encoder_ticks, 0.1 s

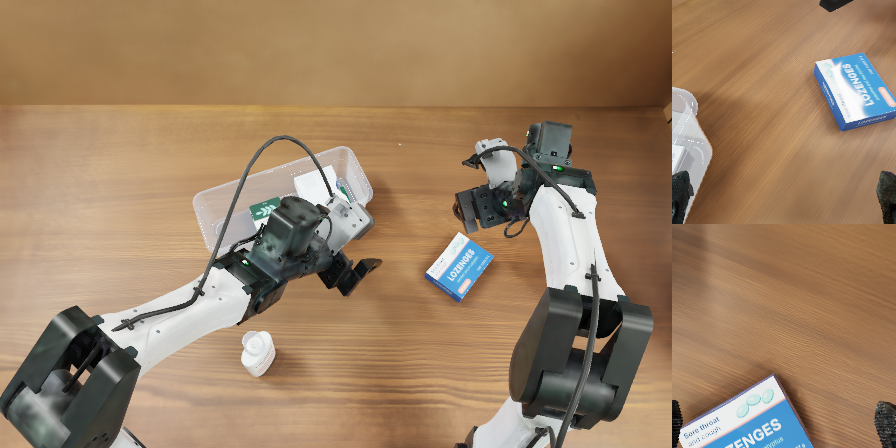R joints -12 104 83 -46 -16 -29, 426 -298 137, 43 18 -89, 35 -94 -3, 91. L joints -40 98 58 6 15 9, 348 -81 145, 47 -69 -54, -82 -57 1, 92. Camera -17 -37 903, 47 -1 -88, 0 -100 1
1912,3231,2993,1528,1867,1716,91,1598,3158,2711,2116,2214,2155,92

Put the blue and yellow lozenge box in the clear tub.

1853,3213,2987,1526,1823,1645,92,1540,3214,2773,2090,2116,2100,92
